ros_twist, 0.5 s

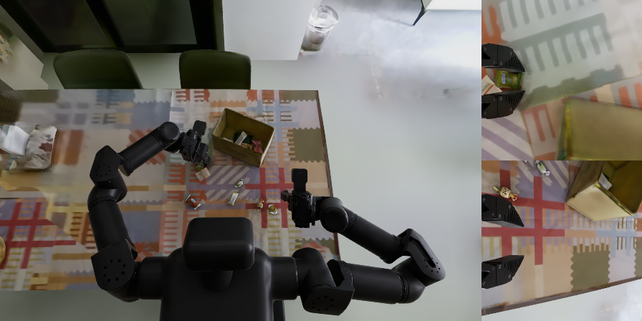R 288 -273 141, 42 -6 -90, -2 -100 5, 48. L 469 108 13, 0 0 -100, -29 -96 0, 31. Camera 30 -44 1237, 34 -2 -94, -2 -100 1

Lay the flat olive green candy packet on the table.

right_twist: {linear: {x: 0.000, y: 0.000, z: 0.000}, angular: {x: 0.00, y: 0.00, z: 0.00}}
right_gripper: {position: 0.049}
left_twist: {linear: {x: -0.054, y: -0.019, z: 0.070}, angular: {x: 0.00, y: -0.01, z: 0.01}}
left_gripper: {position: 0.027}
